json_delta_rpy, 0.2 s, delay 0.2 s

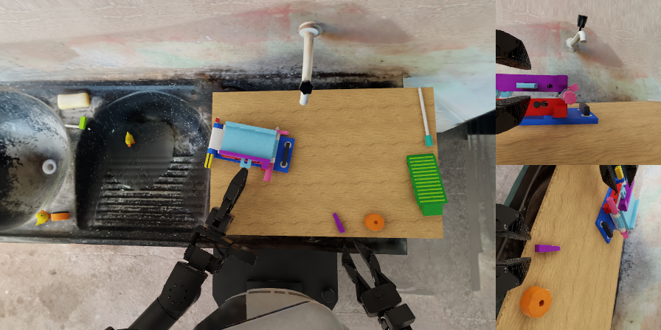R 163 -203 66, 79 32 -52, 39 -92 1, 23. L 356 75 102, 90 -44 0, 0 0 -100, 35. Camera 281 -5 890, 12 9 -99, 1 -100 -9

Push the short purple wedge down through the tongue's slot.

{"right": {"position": {"x": 4.0, "y": 1.4, "z": -2.9}, "rotation": {"roll": -0.5, "pitch": 0.5, "yaw": -0.1}, "grip": 0.32}, "left": {"grip": 0.39}}
